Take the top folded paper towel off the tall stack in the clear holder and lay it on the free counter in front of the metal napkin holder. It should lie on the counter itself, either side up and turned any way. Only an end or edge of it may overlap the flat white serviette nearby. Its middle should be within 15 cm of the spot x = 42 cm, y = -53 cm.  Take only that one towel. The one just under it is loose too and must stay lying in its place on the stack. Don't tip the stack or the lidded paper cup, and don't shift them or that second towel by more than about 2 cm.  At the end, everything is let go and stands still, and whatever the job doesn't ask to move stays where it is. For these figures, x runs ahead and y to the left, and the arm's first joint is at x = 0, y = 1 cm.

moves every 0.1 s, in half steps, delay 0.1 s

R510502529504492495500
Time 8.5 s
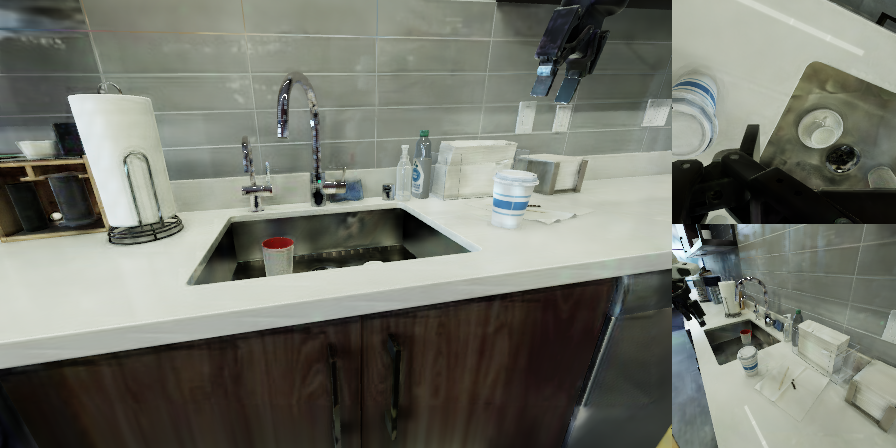C518 R581489368484598512417493445088e645420252

R520506557510484493500
R524506569512480492500
R529506586512476489500
R531506596514474488500
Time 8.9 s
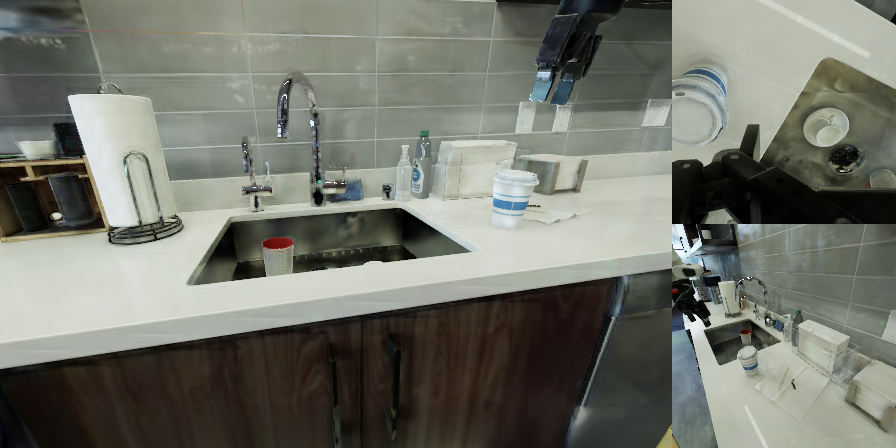C518 R583490372485598514420497440088e644419254

R532504607518472486500
R532506612518472486500
R533506613517470485500
R532504612517470485500
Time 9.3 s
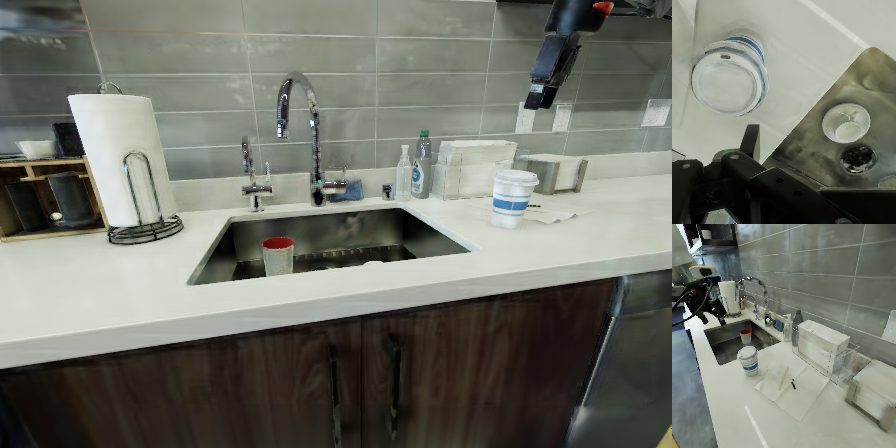C518 R588491385489597520428506430088e641416262

R533504613517470485500
R533504613518470486500
R533504613518470486500
R532504612520468486500
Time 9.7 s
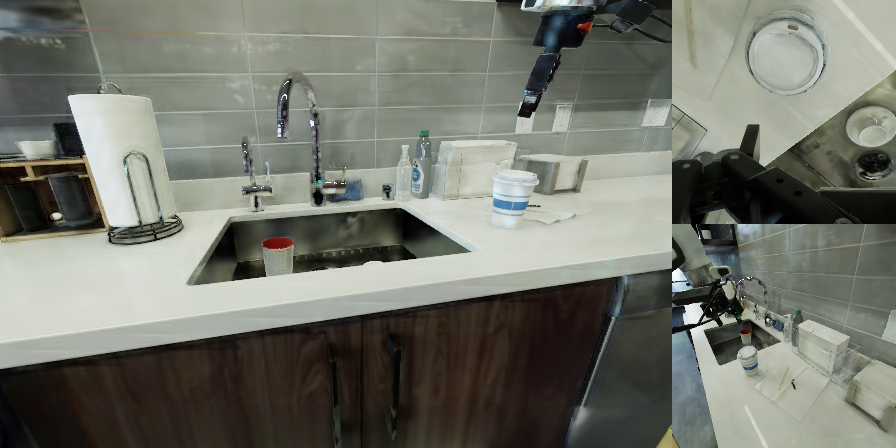C518 R593493400492596526440516422088e637413270

R532504612519468484500
R530504611519468484500
R528502612519470484500
R528502612520470486500
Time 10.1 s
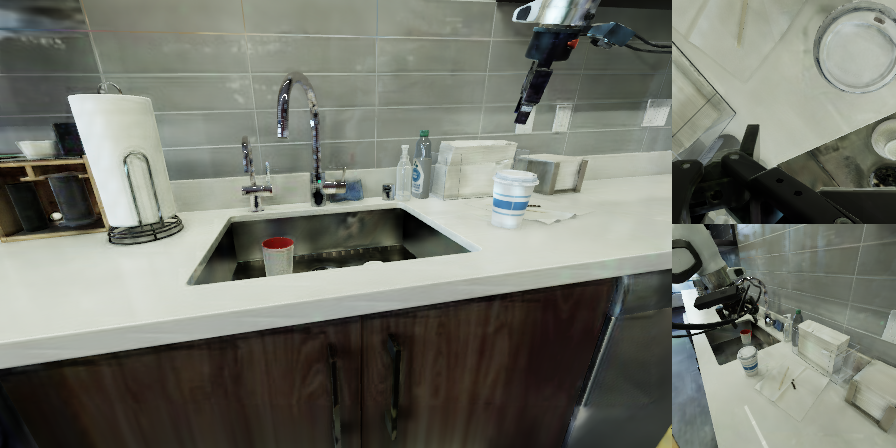C518 R598494412494594532451525416088e635412278

R528502612520470486500
R529504613517468485500
R529504613517468485500
R526502612518470486500
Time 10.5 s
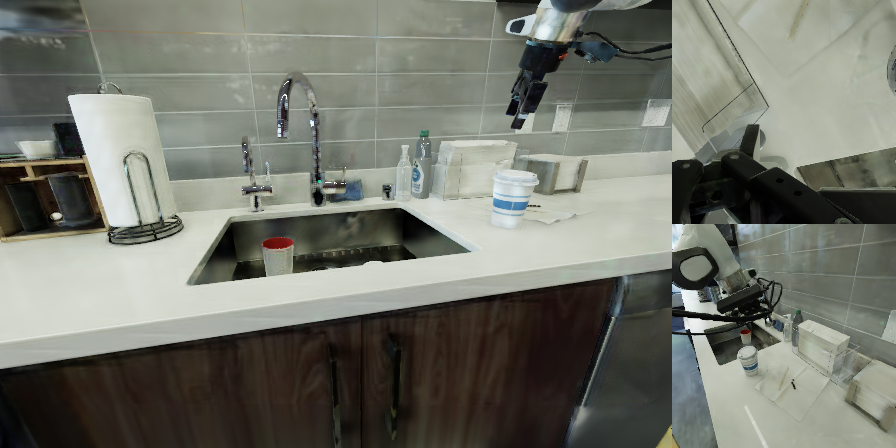C518 R604496428496592540468537413088e631411288

R524502613519470488500
R523502614519470488500
R524502613519470488500
R525502615519470488500
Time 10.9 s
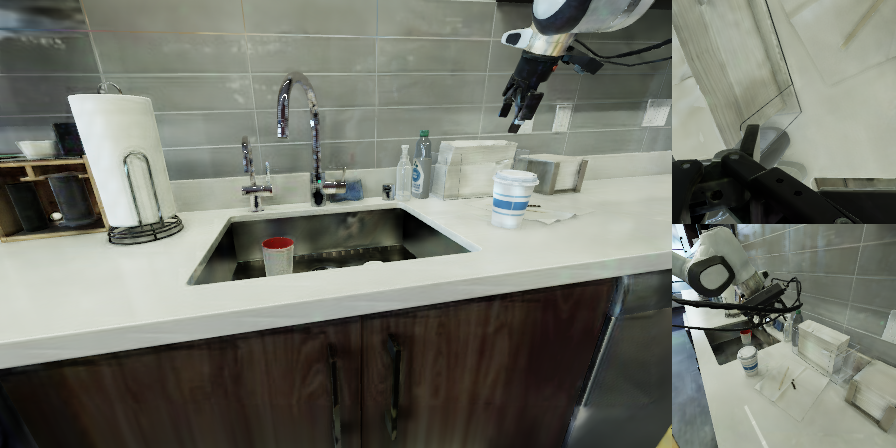C518 R609497442495588546484545412088e626412298

R523502612518472486500
R522500604518474486500
R518498587515478490500
R517498577513482491500
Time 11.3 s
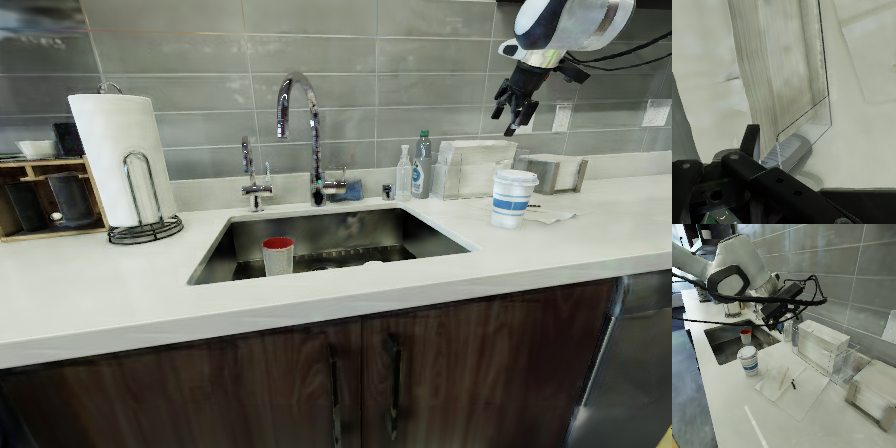C518 R612499455493585552498552414088e621415308

R518496565512486494500
R515494555511488495500
R511492548511490495500
R508492541510492497500
